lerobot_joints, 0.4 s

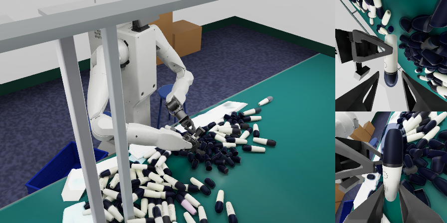R joints -46 -47 65 84 -36 -30 73, 524 -109 144, -34 73 -59, 88 2 -48, 30. L joints 23 30 -65 -115 -98 25 55, 512 -62 183, 88 -26 -40, -14 67 -73, 54. Camera 1203 -1325 1304, -47 68 -56, 82 57 0
{"right_j1.pos": -45.9, "right_j2.pos": -47.2, "right_j3.pos": 65.3, "right_j4.pos": 83.9, "right_j5.pos": -35.8, "right_j6.pos": -30.0, "right_j7.pos": 73.3, "right_grip.pos": 33, "left_j1.pos": 23.3, "left_j2.pos": 29.8, "left_j3.pos": -65.4, "left_j4.pos": -114.6, "left_j5.pos": -98.3, "left_j6.pos": 24.8, "left_j7.pos": 54.6, "left_grip.pos": 60}

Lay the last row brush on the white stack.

{"right_j1.pos": -45.9, "right_j2.pos": -47.2, "right_j3.pos": 65.3, "right_j4.pos": 83.9, "right_j5.pos": -35.8, "right_j6.pos": -30.0, "right_j7.pos": 73.3, "right_grip.pos": 20, "left_j1.pos": 24.5, "left_j2.pos": 28.3, "left_j3.pos": -64.7, "left_j4.pos": -110.1, "left_j5.pos": -95.9, "left_j6.pos": 23.9, "left_j7.pos": 51.0, "left_grip.pos": 27}
